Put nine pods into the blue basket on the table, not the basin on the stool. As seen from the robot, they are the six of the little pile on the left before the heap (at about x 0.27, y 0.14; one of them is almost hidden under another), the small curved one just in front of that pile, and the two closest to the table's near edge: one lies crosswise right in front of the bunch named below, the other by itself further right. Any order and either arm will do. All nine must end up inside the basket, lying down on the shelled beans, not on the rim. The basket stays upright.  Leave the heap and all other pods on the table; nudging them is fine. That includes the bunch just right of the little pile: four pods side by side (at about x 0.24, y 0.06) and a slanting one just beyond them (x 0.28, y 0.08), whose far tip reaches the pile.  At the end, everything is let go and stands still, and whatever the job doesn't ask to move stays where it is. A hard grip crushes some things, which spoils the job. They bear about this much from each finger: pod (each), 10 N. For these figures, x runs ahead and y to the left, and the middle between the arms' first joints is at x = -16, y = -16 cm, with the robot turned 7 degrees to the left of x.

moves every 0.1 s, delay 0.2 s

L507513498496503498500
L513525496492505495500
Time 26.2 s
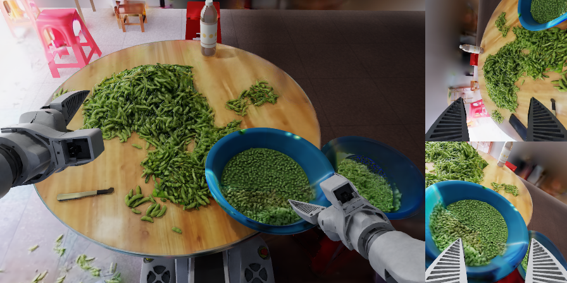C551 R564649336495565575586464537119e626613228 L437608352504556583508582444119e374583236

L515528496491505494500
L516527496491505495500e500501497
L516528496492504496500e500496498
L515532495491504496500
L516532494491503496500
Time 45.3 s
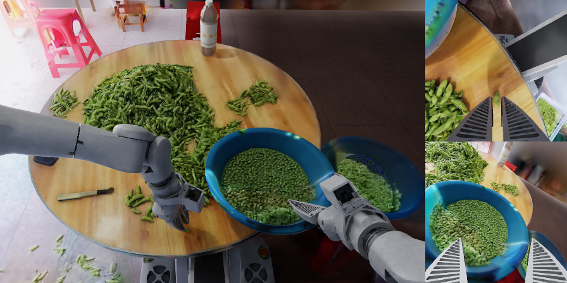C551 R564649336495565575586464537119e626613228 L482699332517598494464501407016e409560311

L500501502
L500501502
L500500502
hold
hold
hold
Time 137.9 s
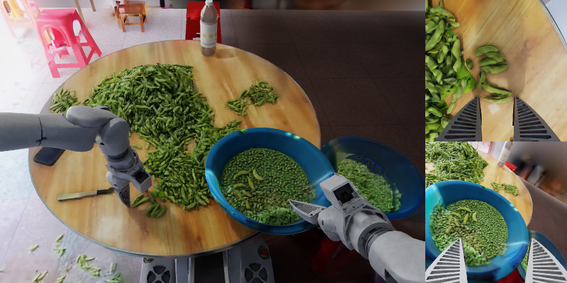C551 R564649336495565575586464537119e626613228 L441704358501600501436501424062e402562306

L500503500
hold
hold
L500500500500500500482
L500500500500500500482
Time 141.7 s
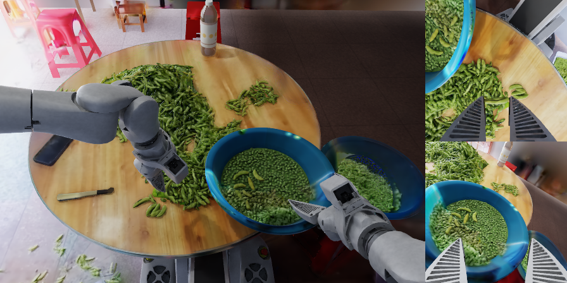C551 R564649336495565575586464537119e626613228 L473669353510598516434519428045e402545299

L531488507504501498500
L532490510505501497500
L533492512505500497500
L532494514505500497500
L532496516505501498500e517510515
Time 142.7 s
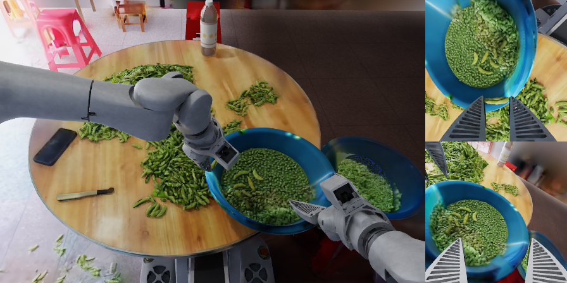C551 R564649336495565575586464537119e626613228 L506660365520593531434536435045e417547310

L529513522505501497500
L528517522505500498500
L526519521505500498500
L523523520505501498500e517528512
L520527519504501498500e515531511
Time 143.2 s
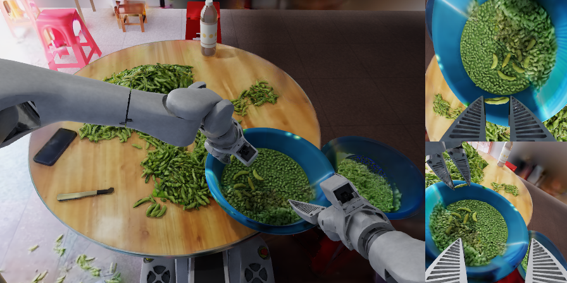C551 R564649336495565575586464537119e626613228 L520666376525589539435545439045e428553316

L512519509
L510517507
L510519510
L509520510502500500500
L506512506
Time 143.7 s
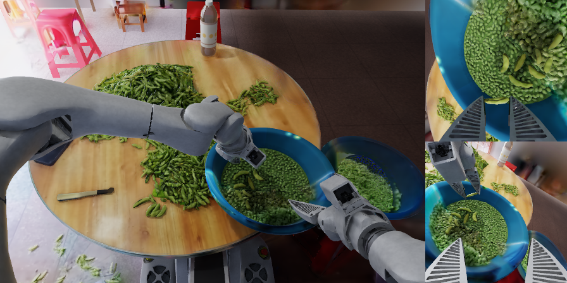C551 R564649336495565575586464537119e626613228 L527675382527587542435549441045e434563320

L503511505
L502511507
L502512505
L502509504
L502508504
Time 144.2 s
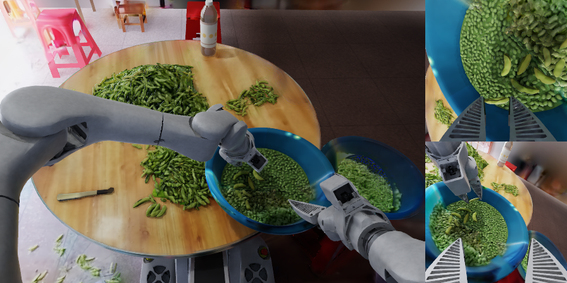C551 R564649336495565575586464537119e626613228 L530682384527586543435549442045e438567321

L502506504
L501506504
L501506504
L501506504
L501505504
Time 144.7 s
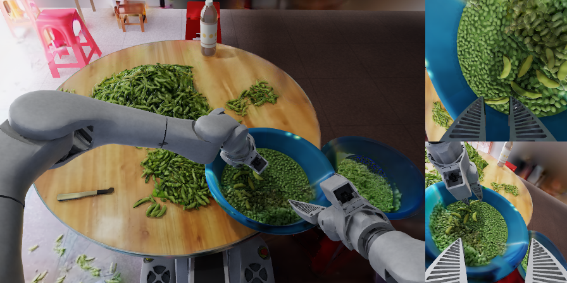C551 R564649336495565575586464537119e626613228 L531685385527586543435549442045e439570322

L500503504501500500505e498507501
L500501503501500500505e498506500
L499501502
L498501502
L499500503
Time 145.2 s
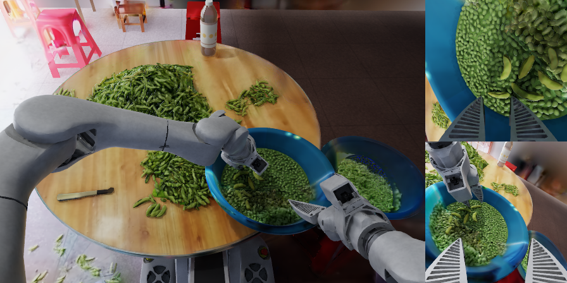C551 R564649336495565575586464537119e626613228 L531686385527586543435549442048e440572322

L499500503
L499500502
hold
hold
hold
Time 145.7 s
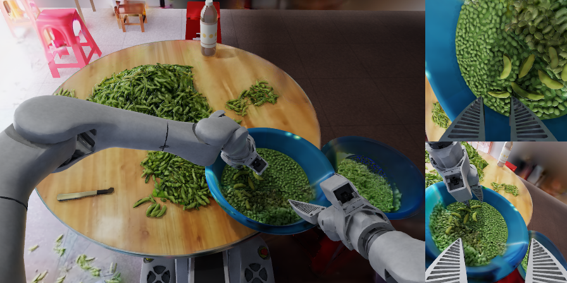C551 R564649336495565575586464537119e626613228 L531686386527586543435549442049e439571322

L497489499498497499500
L493478498496495499500
L489467496494492498477
L485462495493489498477
L476459493492488498489
L470459490492488498500e473483493
L467466490493488498500e473488492
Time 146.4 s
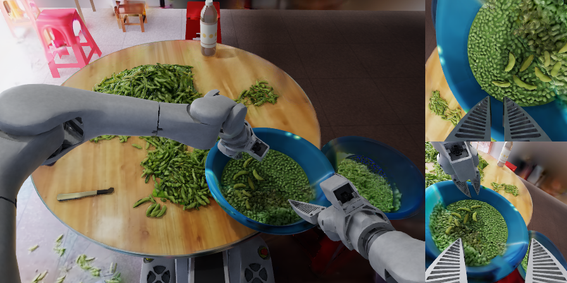C551 R564649336495565575586464537119e626613228 L526673384524589539445546430023e434565321

L467478489492488499500
L467486488492487499500
L467488489493487499500
L466495488493488499500
L466499488493487499500
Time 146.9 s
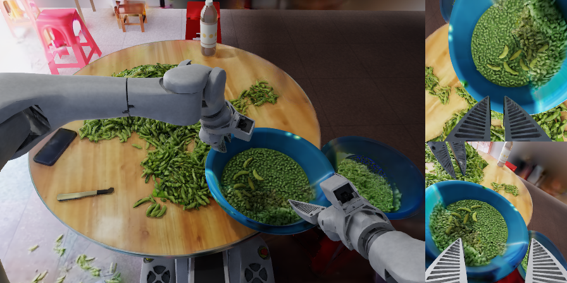C551 R564649336495565575586464537119e626613228 L510660379519593532464537414024e423560317

L466504487493487500500
L467507486492487500500
L468510486492487500500
L468512487493487500500
L469515487493487500500
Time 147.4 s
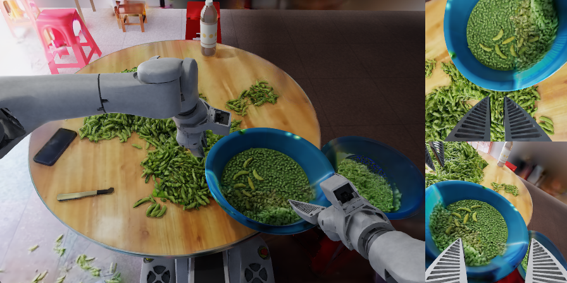C551 R564649336495565575586464537119e626613228 L493661373514596525485526405024e415560313

L470516488493487500500
L471518488493487501500
L471519488494487501500
L472520489494487501500
L472521488494486501500e495495496
